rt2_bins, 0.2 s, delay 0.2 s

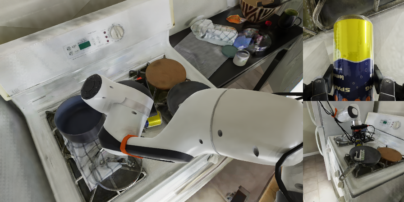R 636 92 30, -7 -38 -92, -86 48 -14, 58. Camera 333 342 732, 40 -40 -82, -71 -71 0

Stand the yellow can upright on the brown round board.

0 123 134 162 150 111 127 203
